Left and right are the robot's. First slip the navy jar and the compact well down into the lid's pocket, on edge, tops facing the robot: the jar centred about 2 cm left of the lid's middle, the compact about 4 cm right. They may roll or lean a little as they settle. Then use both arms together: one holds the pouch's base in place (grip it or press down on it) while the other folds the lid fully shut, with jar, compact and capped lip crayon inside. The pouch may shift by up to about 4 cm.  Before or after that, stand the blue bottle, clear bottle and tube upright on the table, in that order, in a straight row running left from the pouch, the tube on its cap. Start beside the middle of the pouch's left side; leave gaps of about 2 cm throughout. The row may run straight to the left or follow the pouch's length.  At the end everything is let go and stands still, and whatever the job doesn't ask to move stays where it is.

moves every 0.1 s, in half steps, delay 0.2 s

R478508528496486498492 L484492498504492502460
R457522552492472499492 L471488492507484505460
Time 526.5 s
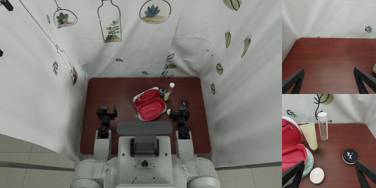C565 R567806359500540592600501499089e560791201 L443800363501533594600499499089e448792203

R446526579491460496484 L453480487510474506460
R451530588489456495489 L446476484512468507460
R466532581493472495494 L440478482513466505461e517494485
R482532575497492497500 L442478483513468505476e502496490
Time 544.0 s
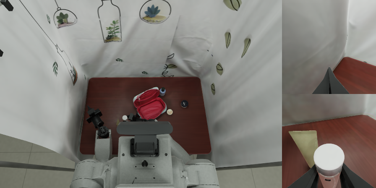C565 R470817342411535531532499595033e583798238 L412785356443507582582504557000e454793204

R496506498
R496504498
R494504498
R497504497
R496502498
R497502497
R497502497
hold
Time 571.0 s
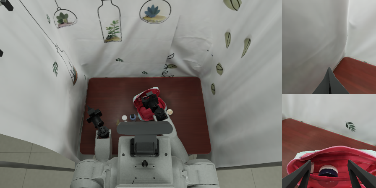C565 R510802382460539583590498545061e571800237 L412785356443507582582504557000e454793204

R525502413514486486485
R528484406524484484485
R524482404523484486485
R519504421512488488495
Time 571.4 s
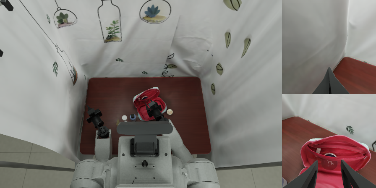C565 R514798366455530584584484551035e585795224 L412785356443507582582504557000e454793204

R509506463505496493500
R503500486
R499496497
R497496497
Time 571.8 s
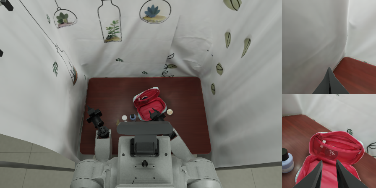C565 R517798354452526583579473555025e597789214 L412785356443507582582504557000e454793204

R498498499
hold
R498498499500498500500e500500500
R494494500505496498500e499500502
R488486502511490494500e497502503
R481482503515486489500e493504506
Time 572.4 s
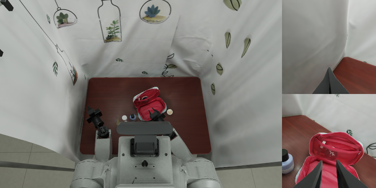C565 R517797354451525584579472555025e597789214 L412785356443507582582504557000e454793204

R479480504519482486500e492508510
R474478505522478483500e490508513
R470482500526474478500e488510514
R467486497527472472500e485510515
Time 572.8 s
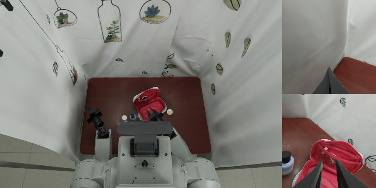C565 R513793353444520580570459559025e596790214 L412785356443507582582504557000e454793204

R468498493527468466500e482512517
R471510492527466461500e483512519
R475522492525466456500e483512521
R482536491521466448500e481512520
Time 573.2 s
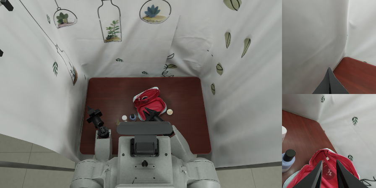C565 R505791351431519570544434561025e593791217 L412785356443507582582504557000e454793204

R494548493521466444500e480512522
R508558497519468439500e480512522
R524570499515470433500e480512522
R542572504511474431500e480512522
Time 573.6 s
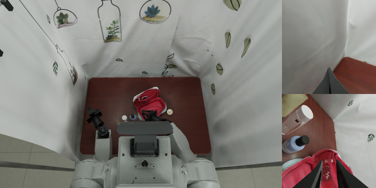C565 R503799348426537556499416555025e590794220 L412785356443507582582504557000e454793204

R560570512509478430500e480510522
R576564516506484427500e480510522
R587556521506488429500e480510522
R595542522505490431500e483508521
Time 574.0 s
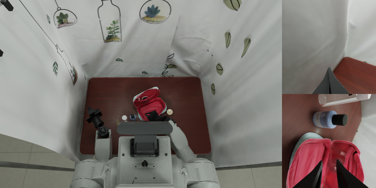C565 R510812348440564548454423545025e586795224 L412785356443507582582504557000e454793204

R603534523501494434500e483508521
R603520523500498437500e483508519
R597508521500500442500e483508519
R587498519500502448500e487506516
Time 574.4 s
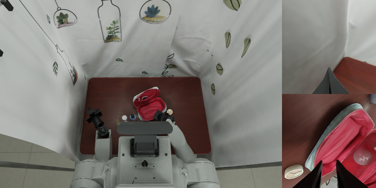C565 R532823352480586547417460538025e583797227 L412785356443507582582504557000e454793204

R576492514499502456500e489504515
R562490513499502467500e493504512
R546490508499502476500e494502508
R528496505500502485500e496502505
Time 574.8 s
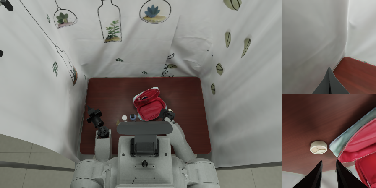C565 R549822355511588547408491539025e580798230 L412785356443507582582504557000e454793204

R512500503500502494500e497500503
R504502502
hold
hold
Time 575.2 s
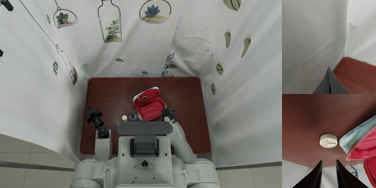C565 R554821356520586547408499539025e580798231 L412785356443507582582504557000e454793204

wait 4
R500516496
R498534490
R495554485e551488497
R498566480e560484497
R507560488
